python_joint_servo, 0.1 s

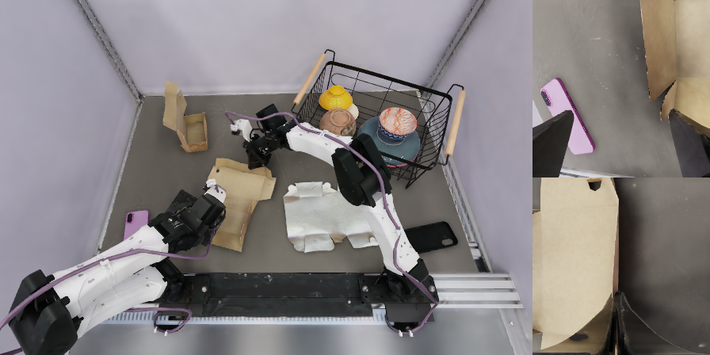R joints 38 138 110 -26 -35 -20, 389 106 38, 1 74 -67, 93 -26 -27, 2. L joints -42 52 25 -39 -36 -2, 180 274 75, 63 22 -75, -34 -78 -52, 90. Camera -109 19 850, 48 3 -87, 0 -100 -4
right.servo_j([0.657, 2.416, 1.912, -0.460, -0.606, -0.342])
right.gripper.move(0.002)
left.servo_j([-0.731, 0.903, 0.436, -0.683, -0.627, -0.039])
left.gripper.move(0.090)

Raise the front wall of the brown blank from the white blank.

right.servo_j([0.660, 2.417, 1.921, -0.463, -0.598, -0.335])
right.gripper.move(0.000)
left.servo_j([-0.808, 0.975, 0.476, -0.691, -0.656, -0.134])
left.gripper.move(0.091)
